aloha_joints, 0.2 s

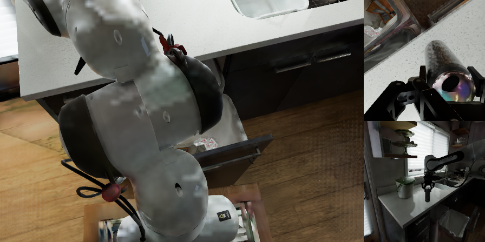R joints 5 8 11 -102 -2 110 43, 583 165 172, -1 0 -100, 45 89 0, 54. Camera -47 -1 855, 41 -5 -91, -13 -99 0
[0.094, 0.145, 0.192, -1.780, -0.034, 1.928, 0.754, 0.64]

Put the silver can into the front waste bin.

[0.094, 0.145, 0.192, -1.780, -0.032, 1.928, 0.754, 0.64]
